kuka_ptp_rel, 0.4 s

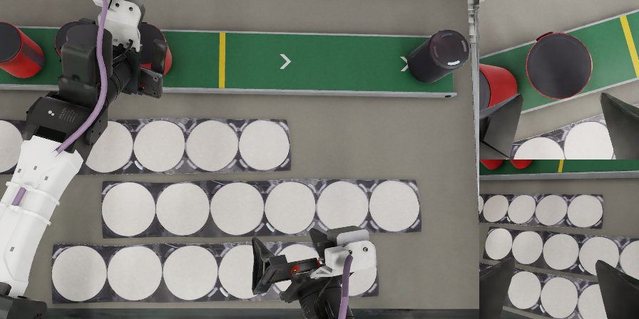R joints 53 60 60 -33 32 36, 248 -104 263, 84 25 -48, 13 -95 -27, 91. L joints -16 122 107 -25 0 0, 555 151 150, 72 -21 -66, -27 -96 1, 91. Camera 303 -12 878, 10 -3 -99, 1 -100 3

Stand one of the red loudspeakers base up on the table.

L: PTP_REL {A1 -0.06, A2 0.09, A3 0.06, A4 -0.01, A5 -0.04, A6 -0.03}
